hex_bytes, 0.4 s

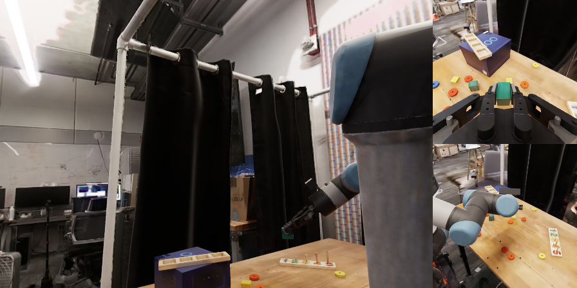R 228 165 805, -77 58 26, 32 0 95, 22. Camera 369, 1 -15 99, 100 5 0

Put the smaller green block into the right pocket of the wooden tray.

96A77CA1798E8156EBFFF
